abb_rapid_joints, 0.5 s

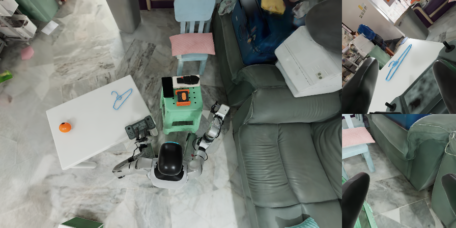R joints -71 -30 -25 -11 -2 90 1, 411 -301 659, 89 -36 -28, -37 -93 1, 78. L joints 10 58 -32 -53 -6 39 68, 231 218 535, 95 30 7, 25 -62 -75, 60. Camera 1 0 1549, 34 3 -94, 11 -99 1
T_ROB_R: MoveAbsJ [-71.3,-29.6,-24.9,-10.9,-2.2,89.8,0.8], vmax, fine, tool0;
T_ROB_R: g_MoveTo 78.0;
T_ROB_L: MoveAbsJ [10.1,57.5,-31.7,-53.3,-5.7,39.5,68.3], vmax, fine, tool0;
T_ROB_L: g_MoveTo 60.1;

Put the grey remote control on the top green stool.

T_ROB_L: MoveAbsJ [16.4,70.8,-49.5,-30.9,19.2,32.4,71.2], vmax, fine, tool0;
T_ROB_L: g_MoveTo 59.5;
